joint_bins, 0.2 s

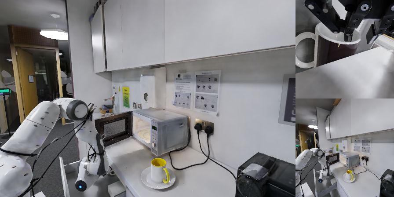R joints 5 38 5 -140 154 106 47, 549 199 -130, 80 55 -22, -23 64 73, 35. Camera -57 -754 548, 77 62 -14, 63 -78 -1

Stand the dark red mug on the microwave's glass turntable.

128 128 128 128 128 128 128 101
